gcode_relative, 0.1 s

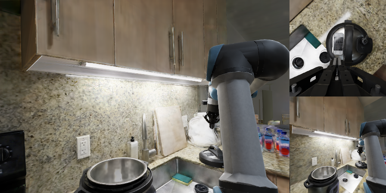R 428 -586 256, 17 -17 -97, -71 -70 0, 1. Camera 63 452 451, 68 -73 1, -73 -68 -3

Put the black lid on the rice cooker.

G91 G1 X-1.3 Y-2.8 Z-5.2 A0.0 B0.0 C-0.3 S41.1
